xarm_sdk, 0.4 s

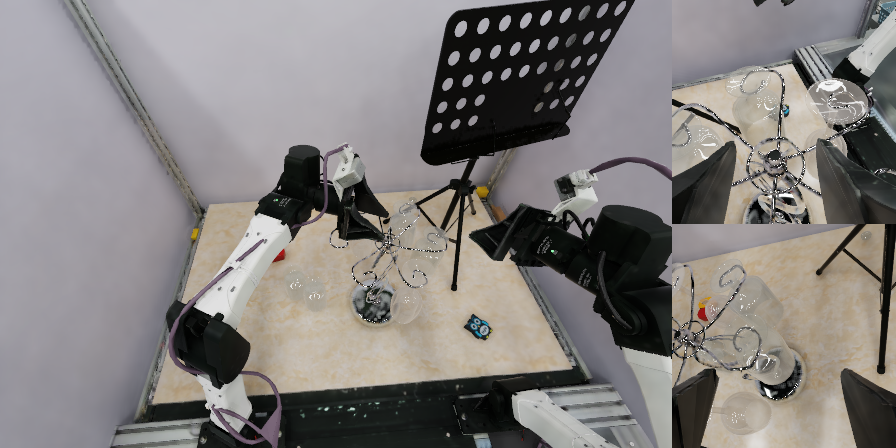R 251 -245 402, 91 27 -32, 12 -90 -41, 86. L 308 -37 392, -34 -94 -4, -94 34 2, 57. Camera -60 75 845, 64 -3 -77, -7 -100 -2
right.set_servo_cartesian([250.9, -245.0, 401.6, -128.0, -58.5, -39.6])
right.set_gripper_position(845)
left.set_servo_cartesian([308.1, -37.3, 392.1, 150.4, -87.1, -80.1])
left.set_gripper_position(563)

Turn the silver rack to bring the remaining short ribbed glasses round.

right.set_servo_cartesian([250.9, -245.0, 401.8, -128.0, -58.6, -39.7])
left.set_servo_cartesian([311.4, -45.3, 391.4, 156.5, -87.4, -87.1])
left.set_gripper_position(549)
